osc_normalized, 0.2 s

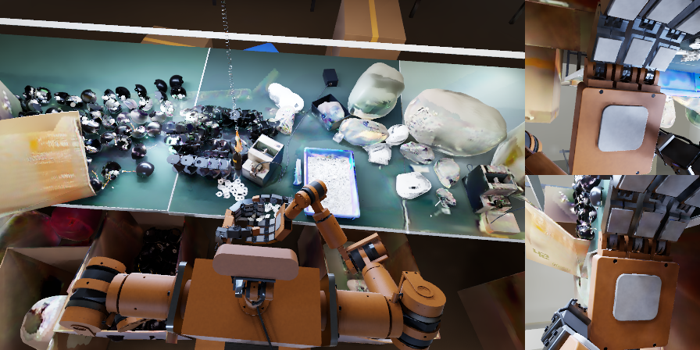R 423 43 106, 17 94 30, 76 -32 57, 114, tips -130 -32 146, -226 -161 107, -204 -194 104, -175 -220 94. L 346 17 114, -20 -97 15, 61 -24 -75, 111, tips -132 43 140, -204 168 110, -179 197 109, -150 222 99. Camera -100 -12 1269, 52 2 -86, 8 -100 2

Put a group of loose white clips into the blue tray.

[-0.001, 0.003, 0.000, 0.003, -0.002, 0.003, -1.00, 0.000, 0.000, 0.000, 0.000, 0.000, 0.000, 0.000, 0.000, 0.000, 0.000, 0.000, 0.000, -0.034, 0.017, 0.000, 0.001, -0.001, -0.018, -0.83, 0.000, 0.000, 0.000, 0.000, 0.000, 0.000, 0.000, 0.000, 0.000, 0.000, 0.000, 0.000]
